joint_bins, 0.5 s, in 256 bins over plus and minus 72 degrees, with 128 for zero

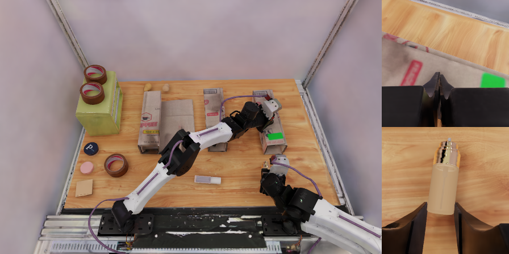R joints 51 27 10 -34 39 37, 164 -243 46, 79 -1 -61, -1 -100 0, 35. L joints -53 151 127 8 14 5, 408 -289 113, 38 -89 -27, -92 -39 0, 0. Camera -177 42 951, 55 2 -83, 1 -100 -2

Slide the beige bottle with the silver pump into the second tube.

56 128 121 150 77 86 0 128 128 128 128 128 128 0
